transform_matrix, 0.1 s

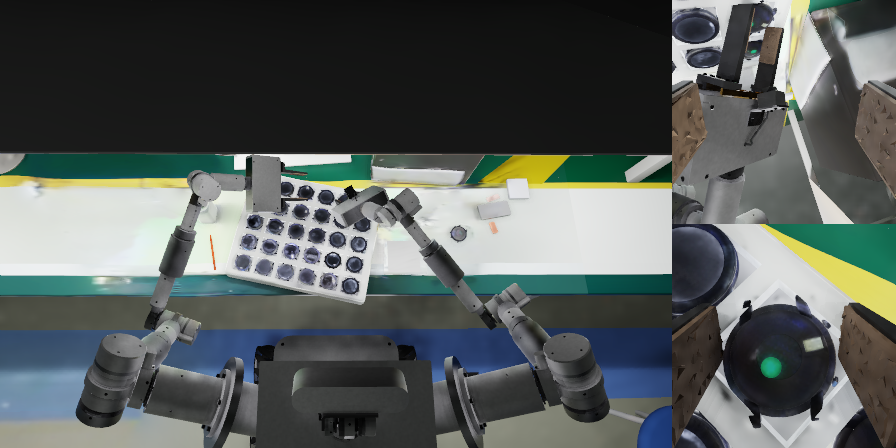R 543 -24 66, 50 31 -81, 53 -85 0, 50. L 529 107 195, 19 -82 -54, 95 1 31, 64. Camera 13 31 1369, 32 -2 -95, 0 -100 2
right matrix: 0.687 0.527 0.500 0.543 0.424 -0.850 0.313 -0.024 0.590 -0.003 -0.808 0.066; gripper: 0.050
left matrix: 0.245 0.952 0.185 0.529 0.567 0.014 -0.824 0.107 -0.786 0.307 -0.536 0.195; gripper: 0.064

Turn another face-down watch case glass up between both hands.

right gripper: 0.048
left matrix: 0.244 0.952 0.185 0.529 0.567 0.015 -0.824 0.107 -0.787 0.306 -0.536 0.195
